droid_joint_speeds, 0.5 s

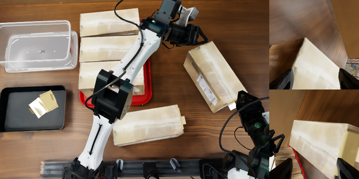R joints -24 19 25 -36 -20 52, 215 -278 199, 87 -1 -49, -44 -43 -79, 56. L joints -30 140 128 -38 47 -23, 445 -165 186, -1 -86 -51, -41 -47 79, 55. Camera 34 67 920, 30 1 -95, -4 -100 -2

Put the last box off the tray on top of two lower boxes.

[0.03, -0.04, -0.01, -0.01, 0.04, 0.02, 0.41, 0.00, 0.00, 0.00, -0.01, 0.00, 0.00, 0.41]
